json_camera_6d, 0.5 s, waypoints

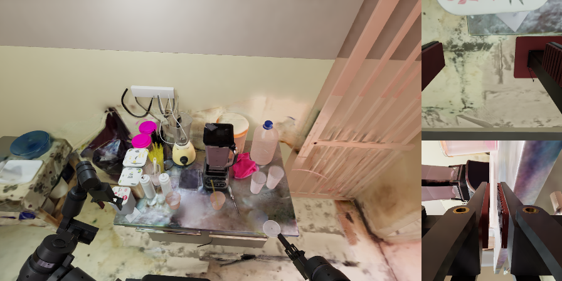R 391 541 1151, -52 -63 58, -1 68 73, 7. L -519 356 1084, -3 69 72, 100 8 -4, 86. Camera 1228, 2 -68 -74
{"right": {"position": [0.391, 0.541, 1.151], "rotation": [0.856, -0.371, 0.361, -0.013, 0.682, 0.732], "gripper": 0.007}, "left": {"position": [-0.519, 0.356, 1.084], "rotation": [0.083, -0.718, 0.691, 0.996, 0.079, -0.038], "gripper": 0.086}}

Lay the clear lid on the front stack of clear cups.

{"right": {"position": [0.367, 0.362, 1.135], "rotation": [0.754, -0.485, 0.443, 0.068, 0.729, 0.681], "gripper": 0.000}, "left": {"position": [-0.519, 0.356, 1.084], "rotation": [0.083, -0.718, 0.691, 0.996, 0.079, -0.038], "gripper": 0.086}}
